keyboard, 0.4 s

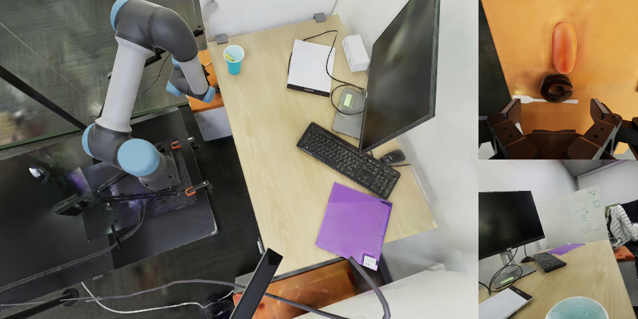R -164 1217 802, 36 92 18, -26 -8 96, 85. Camera 1093, 0 96 28, 100 0 0

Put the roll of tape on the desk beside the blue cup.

> d4 f22 w9 i2 q1 l5
